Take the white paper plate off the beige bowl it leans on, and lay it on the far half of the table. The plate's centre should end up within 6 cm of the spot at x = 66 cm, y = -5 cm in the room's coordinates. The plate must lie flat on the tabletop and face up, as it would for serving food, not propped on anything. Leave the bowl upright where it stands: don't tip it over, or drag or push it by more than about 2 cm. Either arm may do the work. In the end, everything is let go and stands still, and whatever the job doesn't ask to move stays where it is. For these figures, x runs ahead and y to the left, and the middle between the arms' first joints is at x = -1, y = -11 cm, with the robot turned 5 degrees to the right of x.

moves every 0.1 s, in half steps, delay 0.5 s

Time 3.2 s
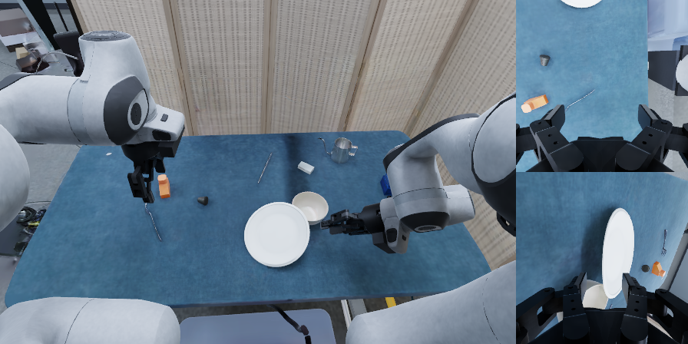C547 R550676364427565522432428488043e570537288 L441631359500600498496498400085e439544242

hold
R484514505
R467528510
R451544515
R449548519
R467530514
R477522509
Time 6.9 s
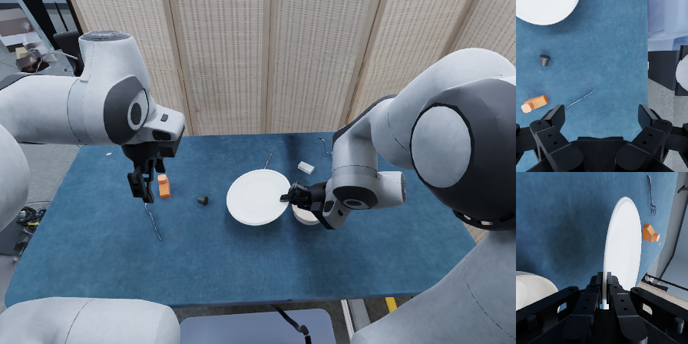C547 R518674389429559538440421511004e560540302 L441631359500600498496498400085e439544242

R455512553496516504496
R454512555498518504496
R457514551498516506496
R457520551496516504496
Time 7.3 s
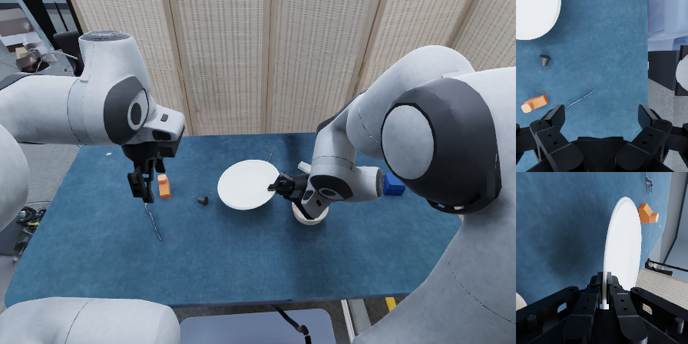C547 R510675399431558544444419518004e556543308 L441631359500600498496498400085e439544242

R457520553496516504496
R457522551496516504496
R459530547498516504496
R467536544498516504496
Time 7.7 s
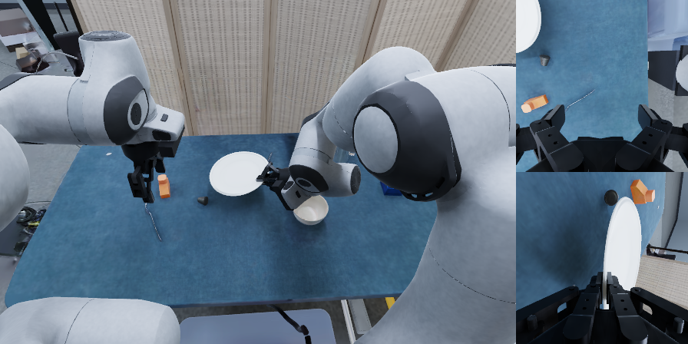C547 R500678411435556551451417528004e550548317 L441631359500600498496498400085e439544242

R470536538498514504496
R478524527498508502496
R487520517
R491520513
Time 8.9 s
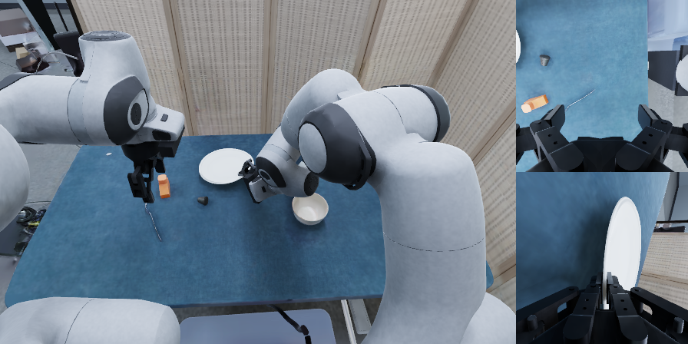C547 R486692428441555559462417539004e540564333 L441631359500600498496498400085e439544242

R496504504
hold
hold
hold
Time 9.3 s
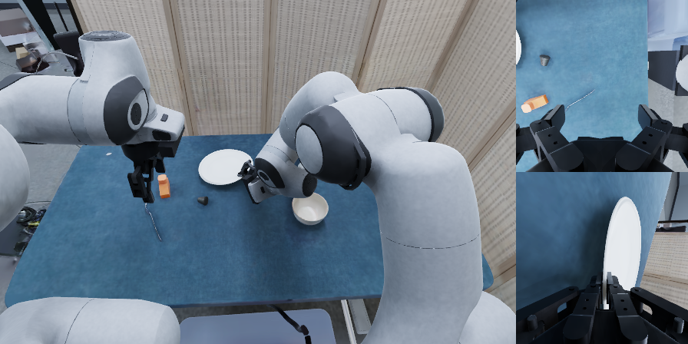C547 R485695429441555559461417539004e539566334 L441631359500600498496498400085e439544242

hold
R498502500500502500516
R500504500500502500516
R502506496500500500514
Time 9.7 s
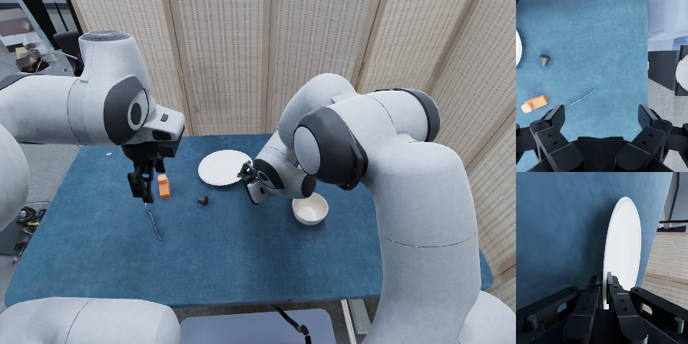C547 R485695430441555560462416539004e539567335 L441631359500600498496498400085e439544242

R506504494500500500505
R515500485
R521498477
R532496468
R536496462
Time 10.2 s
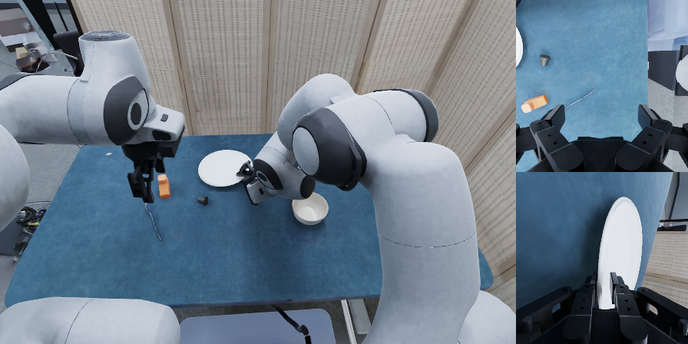C547 R485696429442555560462417540020e538567335 L441631359500600498496498400085e439544242

R541482459
R541468457
R537436460500498500540
R532418464500498502540
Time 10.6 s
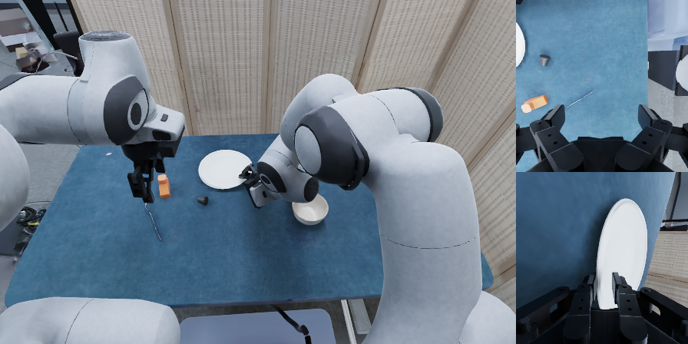C547 R489697426442555560461417540020e540565333 L441631359500600498496498400085e439544242

R524406473500500502540
R515412477500500500540
R505454486498500500540
R501488492498498502535
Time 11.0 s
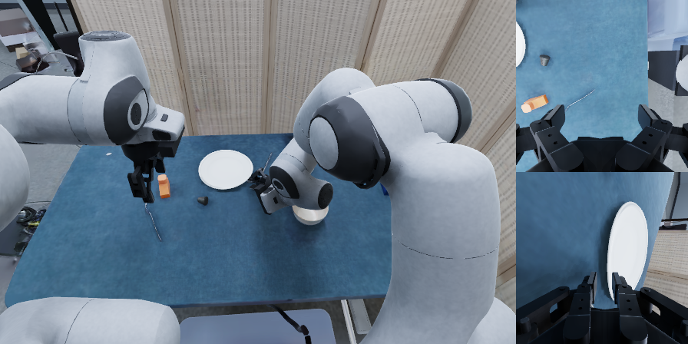C547 R496692419442555560461417540021e544559328 L441631359500600498496498400085e439544242

R500510496498498502526
R502504498500500500517
R500496500500500500508
hold
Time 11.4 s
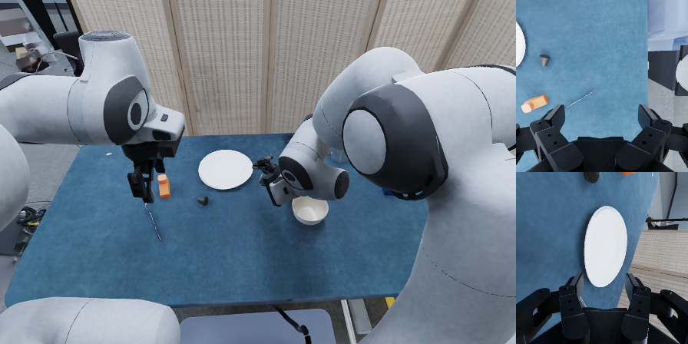C547 R501673414442555561462416539059e549548316 L441631359500600498496498400085e439544242

hold
hold
hold
hold
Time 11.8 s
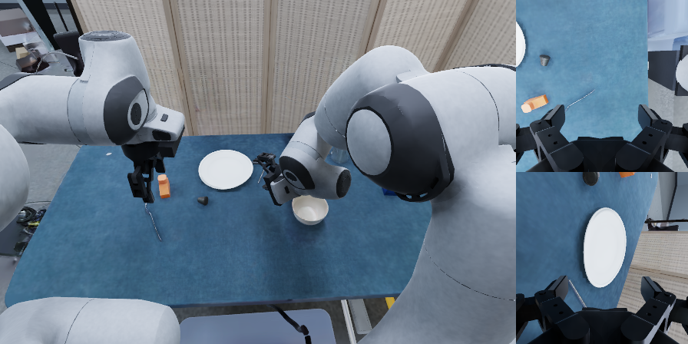C547 R501675414442555560462416539085e550547315 L441631359500600498496498400085e439544242

hold
hold
hold
hold
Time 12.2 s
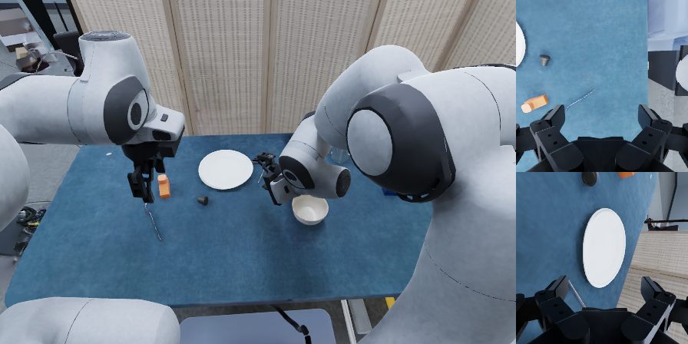C547 R501675414442555560462416539085e550547315 L441631359500600498496498400085e439544242

hold
hold
hold
hold
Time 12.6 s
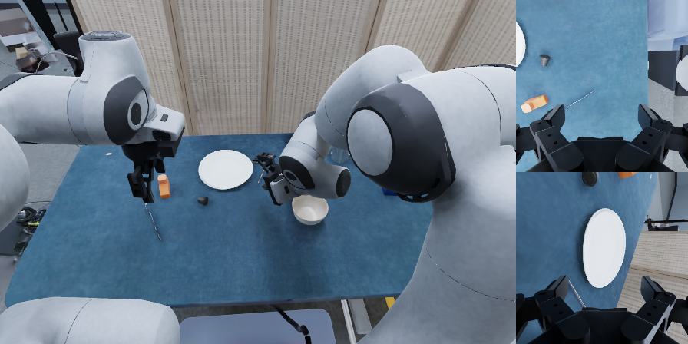C547 R501675414442555560462416539085e550547315 L441631359500600498496498400085e439544242

hold
hold
hold
hold
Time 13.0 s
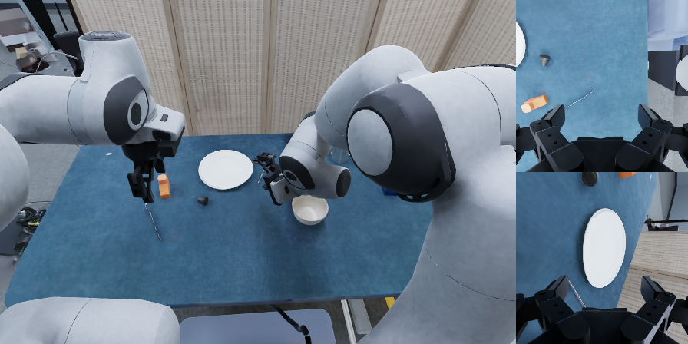C547 R501675414442555560462416539085e550547315 L441631359500600498496498400085e439544242

done
